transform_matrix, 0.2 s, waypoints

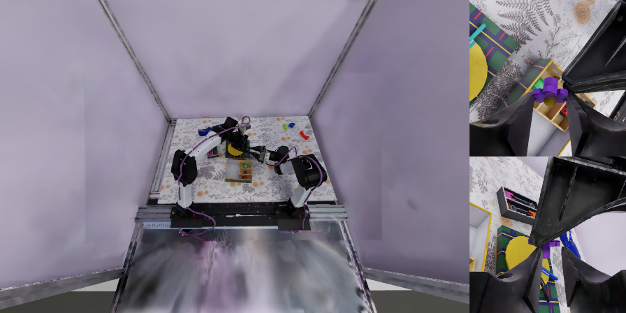R 333 -64 170, 17 98 8, 66 -17 73, 21. L 344 -33 163, 13 -70 -70, -71 -56 43, 32. Camera -169 10 958, 50 2 -86, 0 -100 -2
right matrix: -0.729 0.662 0.175 0.333 0.078 -0.174 0.982 -0.064 0.680 0.729 0.075 0.170; gripper: 0.021
left matrix: 0.697 -0.706 0.129 0.344 -0.437 -0.560 -0.704 -0.033 0.569 0.434 -0.699 0.163; gripper: 0.032

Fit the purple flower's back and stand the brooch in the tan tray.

right matrix: -0.674 0.700 0.236 0.341 0.126 -0.206 0.970 -0.075 0.728 0.683 0.050 0.148
left matrix: 0.699 -0.703 0.129 0.342 -0.439 -0.565 -0.698 -0.030 0.564 0.431 -0.704 0.165; gripper: 0.000
